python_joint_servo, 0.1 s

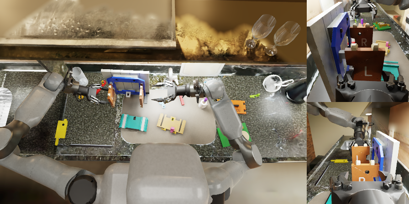R joints -33 45 5 96 37 -20 -69, 455 -12 216, 1 97 -26, 100 -1 1, 76. L joints 148 22 -98 -81 -60 -12 69, 449 220 159, -3 -87 -50, -100 3 0, 68. Camera 50 -5 1217, 33 -1 -94, 1 -100 1
right.servo_j([-0.577, 0.790, 0.085, 1.679, 0.644, -0.345, -1.206])
right.gripper.move(0.076)
left.servo_j([2.587, 0.382, -1.714, -1.421, -1.055, -0.218, 1.211])
left.gripper.move(0.068)

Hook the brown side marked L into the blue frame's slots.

left.servo_j([2.588, 0.391, -1.715, -1.409, -1.058, -0.221, 1.213])
left.gripper.move(0.055)
